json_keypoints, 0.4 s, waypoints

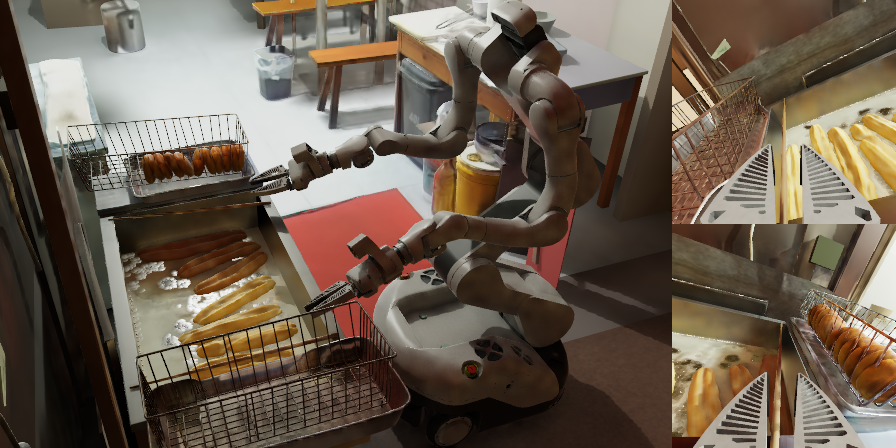R 669 -258 72, 91 -24 -33, -15 -95 28, 35. L 680 330 72, 94 14 -30, 0 -91 -41, 35. Base. Camera 1058 1522 1173, -28 -78 -56, -94 34 0
{"right": {"points": [559.0, -228.7, 111.6, 672.8, -231.7, 64.7, 664.3, -284.3, 80.1]}, "left": {"points": [567.2, 313.0, 108.0, 680.5, 304.7, 60.3, 680.2, 355.2, 83.0]}, "base": [0.0, 0.0, 0.000]}

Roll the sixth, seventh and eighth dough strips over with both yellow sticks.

{"right": {"points": [674.7, -251.5, 65.8, 788.4, -255.0, 18.6, 779.9, -307.1, 33.8]}, "left": {"points": [684.6, 335.8, 62.4, 797.6, 328.0, 14.0, 797.5, 378.2, 37.3]}}
